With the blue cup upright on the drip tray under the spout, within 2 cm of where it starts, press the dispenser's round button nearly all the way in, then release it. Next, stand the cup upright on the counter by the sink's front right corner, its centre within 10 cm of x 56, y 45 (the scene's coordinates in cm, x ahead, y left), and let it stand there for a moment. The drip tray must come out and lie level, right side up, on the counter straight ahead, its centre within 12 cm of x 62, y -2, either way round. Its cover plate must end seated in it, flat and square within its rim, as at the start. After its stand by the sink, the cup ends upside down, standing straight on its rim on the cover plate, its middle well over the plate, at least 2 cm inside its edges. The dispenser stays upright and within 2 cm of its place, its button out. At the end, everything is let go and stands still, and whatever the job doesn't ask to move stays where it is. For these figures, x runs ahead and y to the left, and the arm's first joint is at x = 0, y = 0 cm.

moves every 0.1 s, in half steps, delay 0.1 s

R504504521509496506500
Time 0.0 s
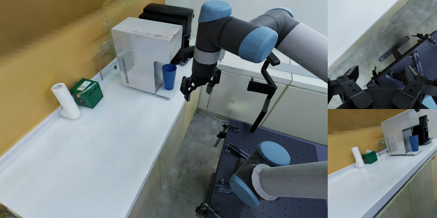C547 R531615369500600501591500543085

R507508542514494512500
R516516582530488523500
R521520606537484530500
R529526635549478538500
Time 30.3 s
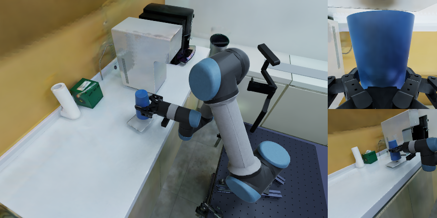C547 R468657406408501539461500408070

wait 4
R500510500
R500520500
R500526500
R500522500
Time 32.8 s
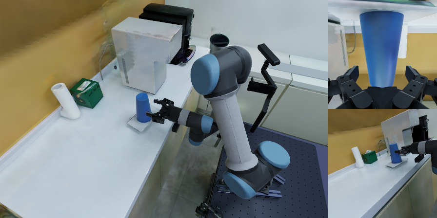C547 R483659400408501539461500408085

R550472479
R523486490
R510494496
hold
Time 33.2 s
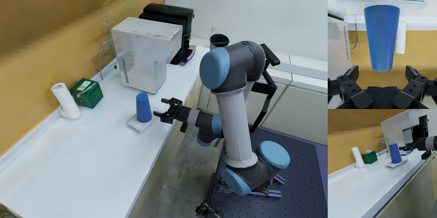C547 R491655397408501539461500408085

hold
hold
hold
hold
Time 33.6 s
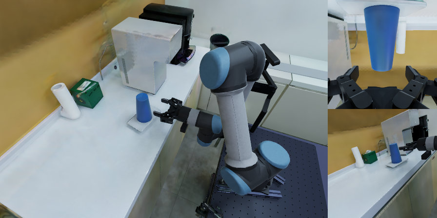C547 R491655397408501539461500408085

hold
hold
hold
hold
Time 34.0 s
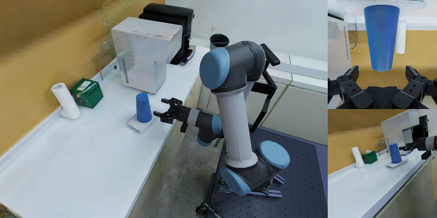C547 R491655397408501539461500408085

hold
hold
hold
hold
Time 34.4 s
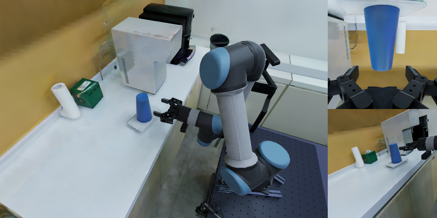C547 R491655397408501539461500408085

done
